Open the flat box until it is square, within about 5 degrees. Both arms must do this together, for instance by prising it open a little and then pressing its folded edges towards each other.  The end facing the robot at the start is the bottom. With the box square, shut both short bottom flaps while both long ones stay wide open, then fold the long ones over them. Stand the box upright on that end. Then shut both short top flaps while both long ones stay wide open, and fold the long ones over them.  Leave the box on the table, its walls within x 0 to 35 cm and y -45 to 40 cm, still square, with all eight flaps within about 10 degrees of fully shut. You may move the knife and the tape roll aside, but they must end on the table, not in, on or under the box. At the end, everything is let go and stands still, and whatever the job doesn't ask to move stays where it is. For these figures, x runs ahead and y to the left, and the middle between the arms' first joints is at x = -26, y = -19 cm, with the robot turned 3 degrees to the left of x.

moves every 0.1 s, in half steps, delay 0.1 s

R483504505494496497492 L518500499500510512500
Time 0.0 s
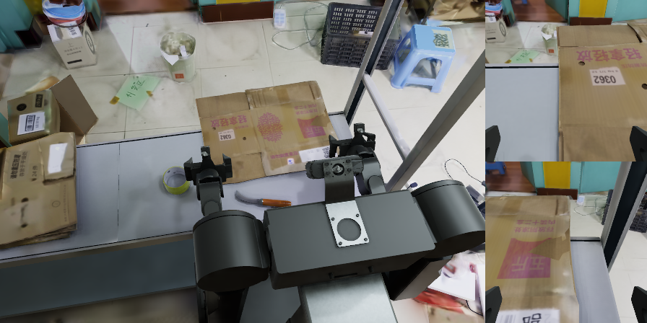C559 R583751426487535593599498515100e612749309 L470755406488540591599500514099e475749286

R462508510488490496492 L535502497498520526500
R451502519490486496487 L543504495497524530494
R444502522490486496492 L540506490499524532494
R449508518489486494488 L544506489499526530493
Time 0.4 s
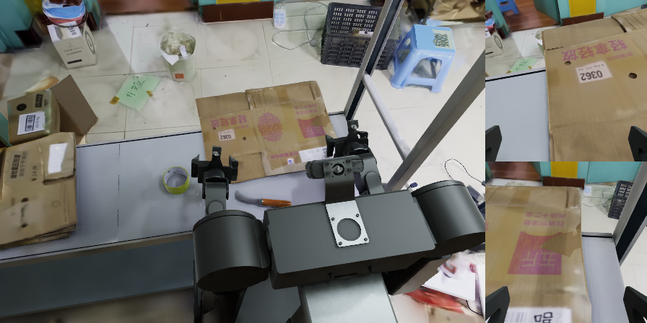C559 R578752428483543589598497520085e611749313 L476755407492539592599516501095e472748286

R447510518489486494492 L546504491497526530500
R447508518486488496487 L542500492499524532494
R445508518486486496492 L544498493499526530500
R443506517488486496488 L543496495499526530495
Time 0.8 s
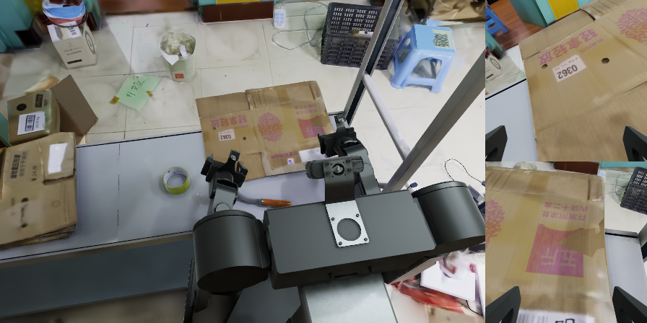C559 R570754430478552582596495528068e609749321 L485757405500540592592536484087e466747286

R445508516488488496492 L541494496501524531500
R443510515488486496487 L542488501503524531494
R443510517488486496492 L542488501503526531500
R447508518486486496488 L540490500501526531494
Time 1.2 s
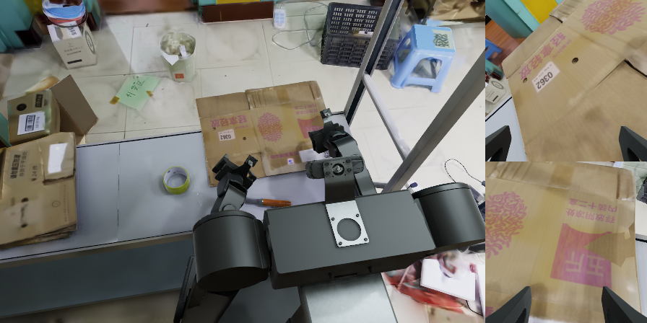C559 R561756433474560576593495537052e606748329 L494758404507542590578554468081e461745289

R443508515486486496492 L538492500501524531500
R443506515488486498487 L542490501504526529495
R441510515486486498492 L543490499503526531500
R445510516486486496488 L541490498501524531494
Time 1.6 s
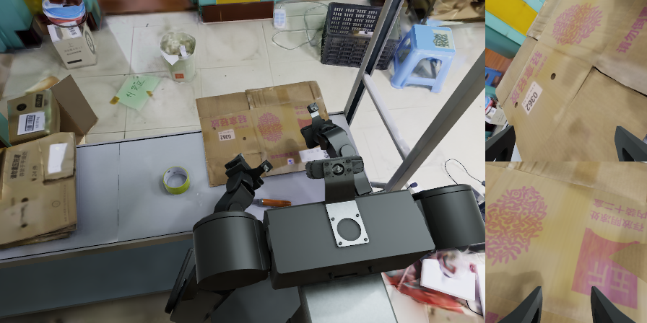C559 R552757436470568567589495544035e603747337 L503759403514546588558568455075e457744294

R443508515486486496492 L543490499502526529500
R443508513486486496487 L542490501503526531495
R441510513486486498491 L538492500503524531500
R443510513486486498489 L541490498504526529494
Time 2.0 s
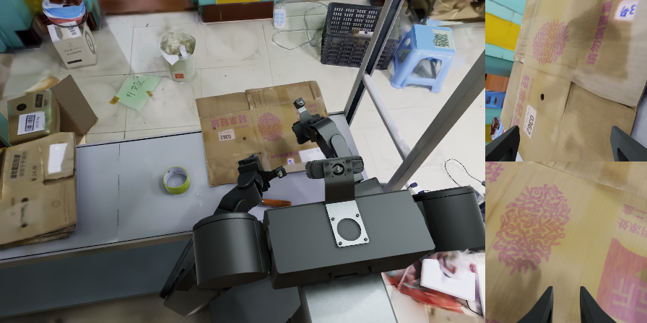C559 R543759439468575558585496552018e598744346 L512759402519551584534577446068e454742302

R443510513486486496493 L541492498503526531496
R449516514486488496494 L538492500503524531494
R451522515488488498500e486474548 L540492500502524529500
R466534513492492499496e496480538 L542494501504526529494
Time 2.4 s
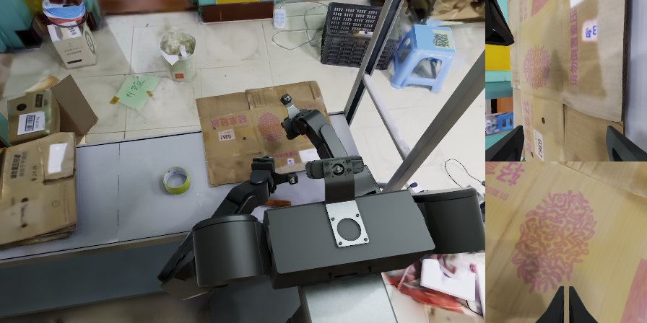C559 R534761442465580549581500559003e594741354 L520760401522556580506581441061e453740312

R486542514497496495500 L546496501504526527500
R500540510495498495500 L532518503503516519500
R499532508 L517530507503508509500
R498518510 L512544502497504506500
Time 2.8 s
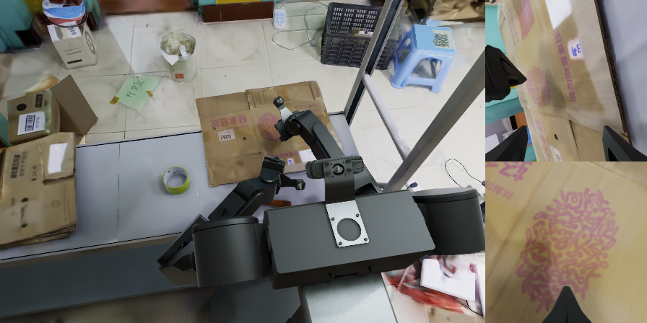C559 R530768443464582545579501561000e593738358 L526762401524558578485581444057e452738320

R499514508 L507536505
R501510504 L509522506500502502500
R501512504 L508518501
R499514504 L506514503
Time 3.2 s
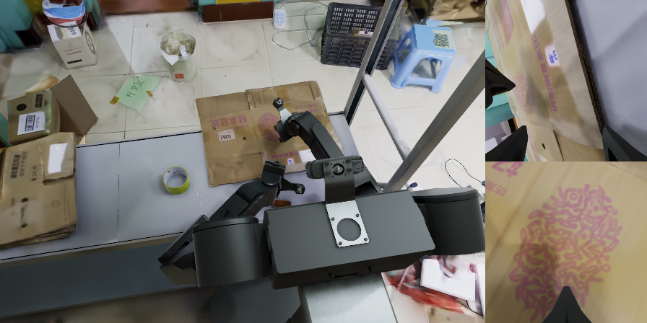C559 R530770444464582545579502561000e593738359 L526768402523560577483580443057e453738320

R502516502e512492512 L506516503
R502516502e514492512 L504518501
R507516505 L506518499
R515518508 L506518499
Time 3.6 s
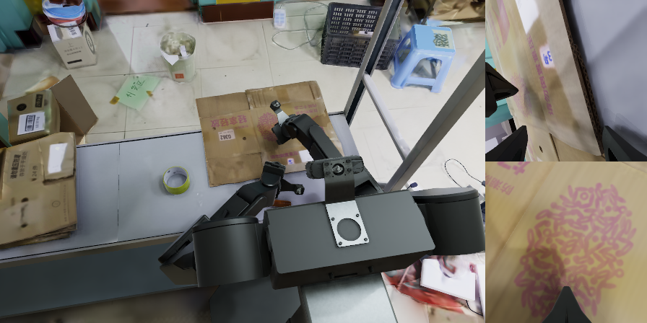C559 R528773444463582544578502562000e593738359 L526770402523559577483581443057e453738321

R515514506 L506514499
R513508506 L507508497
R513502508 L509504497
R513502506 L509504497
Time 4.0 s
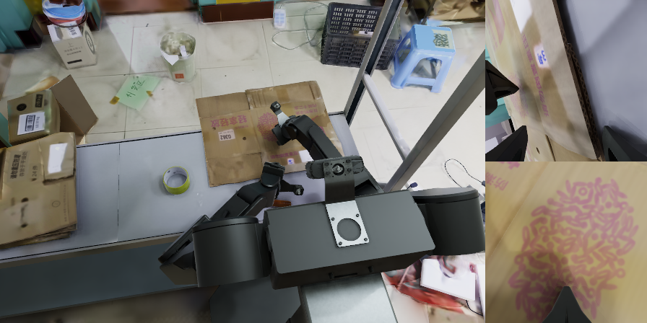C559 R528774444463582544579502562000e593737360 L526771403523559577482580443057e453738321

R513502508 L509504497
R513502508 L509504497
R509500506 L507504497
L502502498
hold
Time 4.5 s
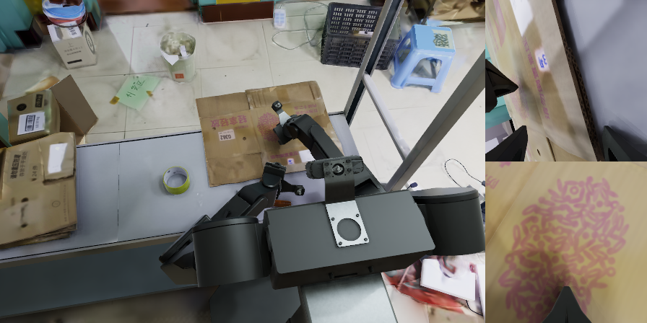C559 R530775445465582545579500562000e594737360 L527771403523559577482581444057e453739321

hold
L500506498
L500512498
L500510498
L500508498
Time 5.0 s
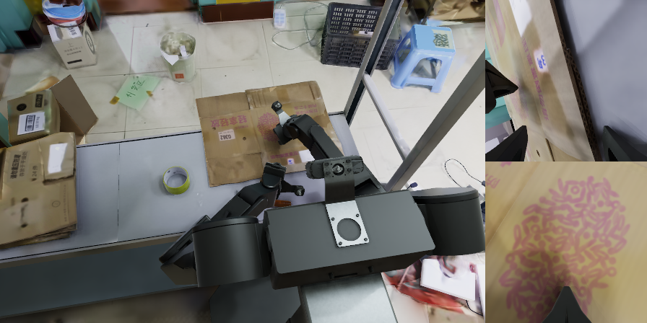C559 R530775445465582545579500562000e594737360 L527772403524559578482581444057e454739321

L500508498
L500508498
L500508498
L500508498
L500506498
L498506498
L498506498
L498506498
L498506498
L498506498
L498506498
R500502500 L498500498
R500506500 L498494498
R500508500 L500488498
R502510498 L498488498
R502508498 L500488500
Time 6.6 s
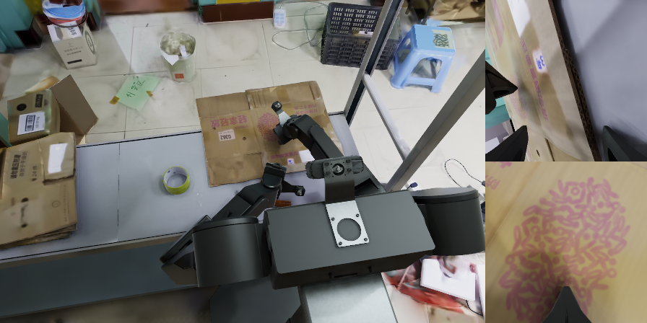C559 R530775445464582545579500562000e594737360 L527772402523559577482581444056e454739321

R502506498 L498490502
R502506498 L498490502
R502506498 L498490502
R502506500 L498490502
R502504500 L498490502
R502504498 L498492502
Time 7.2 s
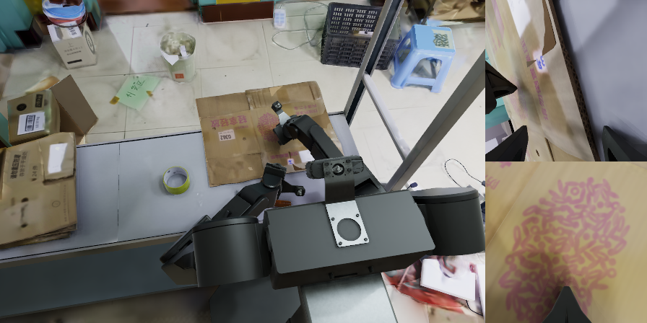C559 R530775445464582545579500562000e594737360 L527772402523560577482580443056e454739321

R502504498 L497492504
R502504498 L498496502
R500504498
R502504498
R500504498
R500504498
hold
L499500506
R500504498 L496500510
L494500515
R500504498 L493500521
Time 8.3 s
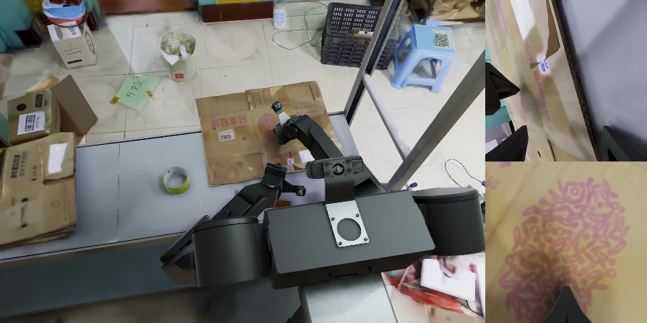C559 R530775445464582545579500562000e594737360 L528771402524559577482580443056e454739321

L490500523
L488506522
L488506522
L488504526
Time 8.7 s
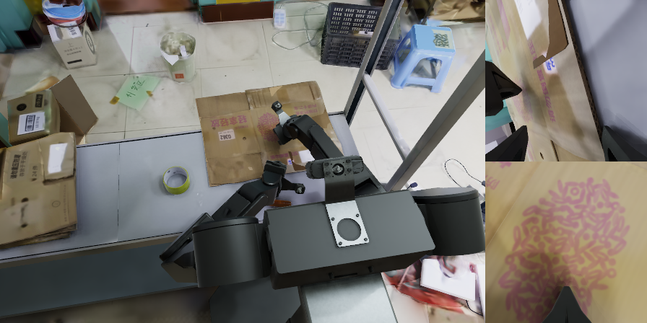C559 R530775445464582545579500562000e594737360 L528771404525559576482580443056e454738322

L488502526
L490498525
L493494521
L495488517
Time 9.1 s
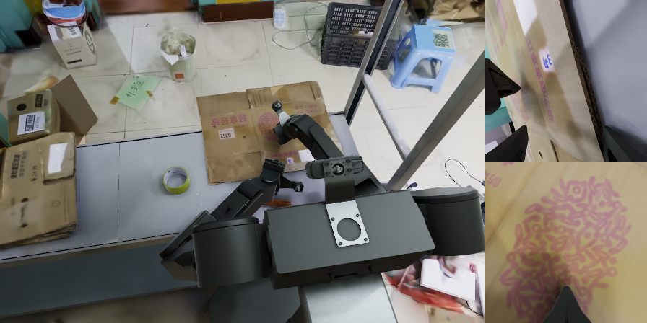C559 R530775445464582545579500562000e594737361 L526771406524560576481580443056e453738324

L498482516
L498474516
L499464516
L499456516
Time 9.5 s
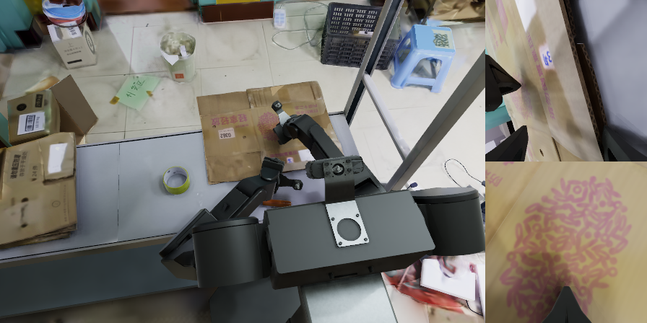C559 R530775445464582545579500562000e594737361 L526770407523561576481579442056e453737324

L501464516
L502478514
L502488510
L502490510
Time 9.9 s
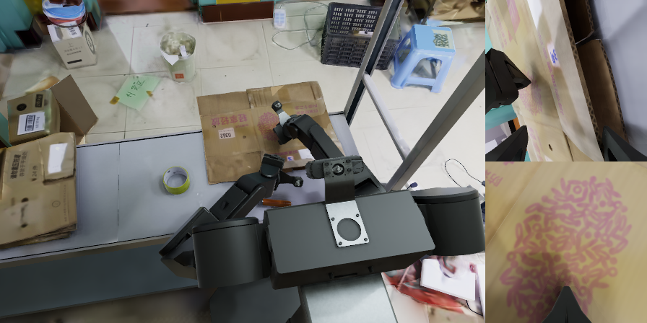C559 R530775445464582545579500562000e594737361 L525766407523561576481579442056e453737325

L502488510
L502488510
L502490510
L502490510
L501494506
hold
L500504498
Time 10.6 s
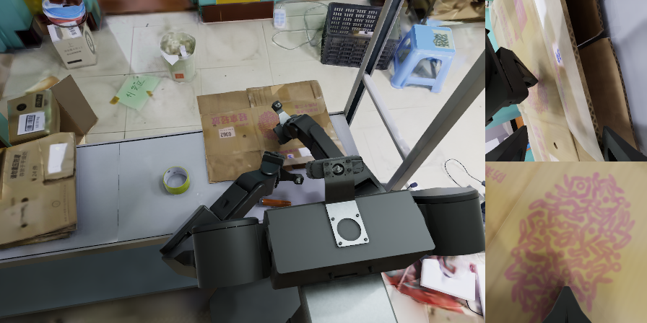C559 R530775445465582545579500561000e594737361 L526764409523559577482580443056e453737326

L498504498
L500504498
L500504498
L500504498
L500504498
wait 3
L500512502500504500500
L499522508500506500500
L488534510497502506500
L482538509497500506500
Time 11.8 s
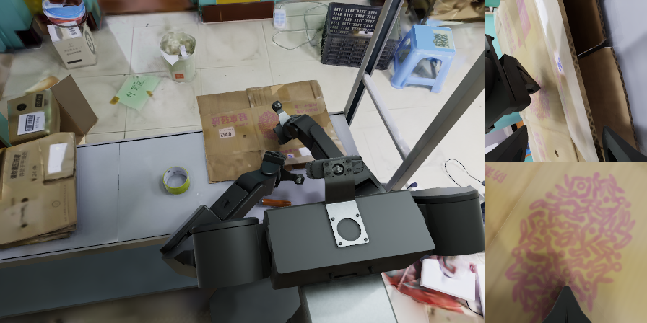C559 R530775445464582545579500562000e594737361 L527766410527558577483581444056e453736327

L486526514
L486520514497500506500
L486504514498500500500
L490492511497500495500
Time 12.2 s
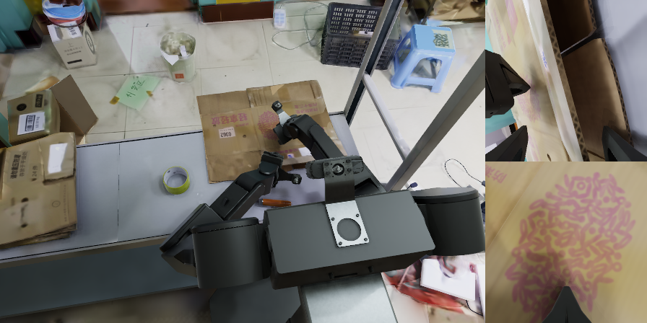C559 R530775445464582545579500562000e594737361 L526769412527559576482581444056e453736328

L486480510494504487500
L483464518495508481500
L476456525497510479500
L468458525495510479500
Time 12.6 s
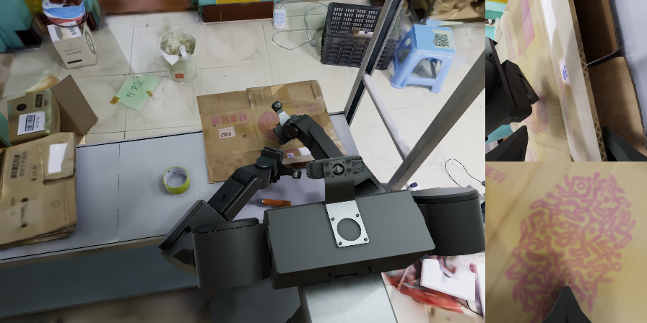C559 R530775445464582545579500562000e594737361 L529765413540558571490580440056e452735329

L464470525493510479500
L468478525493510479500
L463512516491508480487
L462534508491508480487
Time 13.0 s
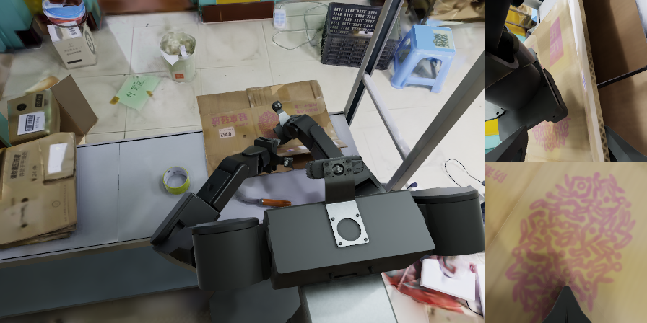C559 R530775445464582545579500562000e594737361 L528757416559550563500578438053e447731331

L463540502491502493494
L467538503491500494491
L478530499492506489491
L473536502491504491494
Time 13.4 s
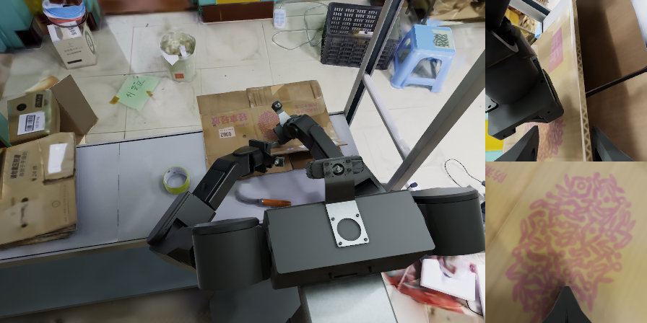C559 R530775445464582545579500562000e594737361 L527760417569544558506576435037e445730331

L471530502492500497500
L471526502493502495490
L476522500494506489490
L469530507491504491495
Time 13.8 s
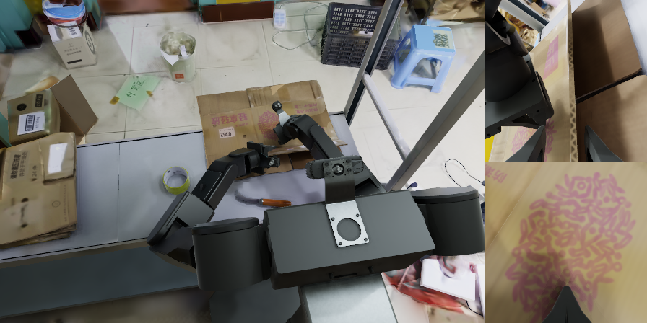C559 R530775445464582545579500562000e594737361 L527762417575539553510573433027e445730331

L469526507493502495500
L473518506496498501476
L480510501497500504476
L484508499497500504489
